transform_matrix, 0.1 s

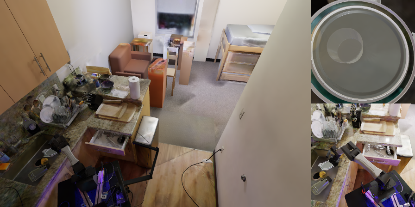R 497 269 -106, 17 57 -80, 88 -45 -14, 50. Camera -786 -352 1499, 67 -29 -68, -40 -92 0
matrix: 0.444 0.880 0.169 0.497 0.682 -0.454 0.573 0.269 0.581 -0.139 -0.802 -0.106; gripper: 0.050

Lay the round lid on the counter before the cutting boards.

matrix: 0.369 0.900 0.232 0.493 0.674 -0.431 0.600 0.276 0.640 -0.065 -0.765 -0.019; gripper: 0.009
